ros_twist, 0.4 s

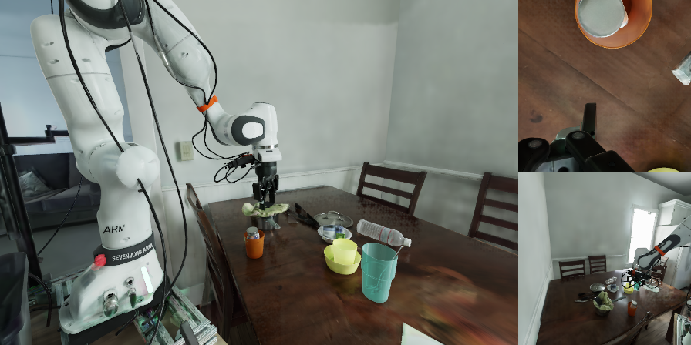R 408 -122 211, 3 0 -100, 98 21 3, 67. Camera -115 -600 485, 70 69 -21, 70 -72 -3

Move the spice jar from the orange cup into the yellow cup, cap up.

twist: {linear: {x: -0.024, y: 0.057, z: -0.041}, angular: {x: 0.00, y: 0.00, z: 0.08}}
gripper: {position: 0.066}
